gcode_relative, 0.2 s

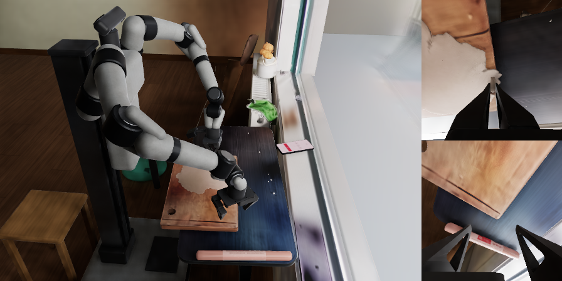R 405 -245 92, -8 9 -99, 83 56 -2, 88. L 303 135 39, 1 0 -100, 12 99 1, 10. Camera 418 -1044 914, -9 82 -56, 99 10 0

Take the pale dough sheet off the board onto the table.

T1 G91 G1 X0.0 Y0.0 Z0.0 A0.0 B0.0 C0.0 S88.2
T2 G91 G1 X1.2 Y3.0 Z6.1 A0.0 B0.0 C0.0 S8.7
